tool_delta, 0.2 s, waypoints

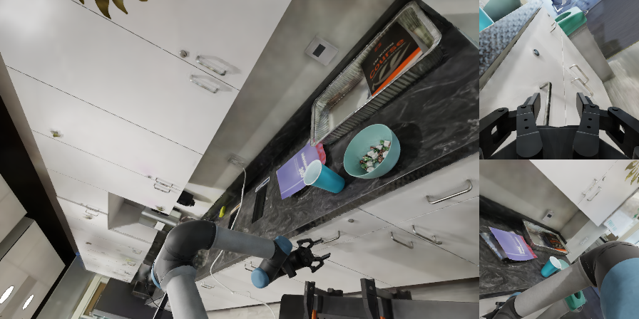R -506 648 673, 94 32 -14, -33 63 -71, 46. Camera 733, -40 21 89, 47 88 0

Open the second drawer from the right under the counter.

R483500513500500500500
